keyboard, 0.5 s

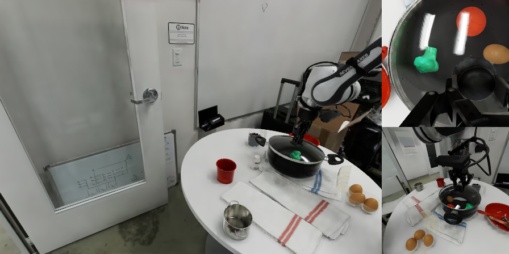R 512 456 751, -4 100 -3, -81 -5 -58, 45. Camera 612, 1 46 89, 100 -1 0

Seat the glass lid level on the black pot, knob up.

> d1 r9 w2 k1 j2 x40
